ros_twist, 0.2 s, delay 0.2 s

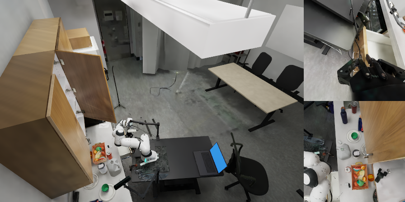R 249 -306 -26, 10 65 -76, 89 28 36, 24. Camera -3 1060 2001, -6 -74 -67, -100 8 0

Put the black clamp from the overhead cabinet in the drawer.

twist: {linear: {x: 0.103, y: 0.076, z: 0.066}, angular: {x: -0.17, y: 0.27, z: -0.02}}
gripper: {position: 0.024}
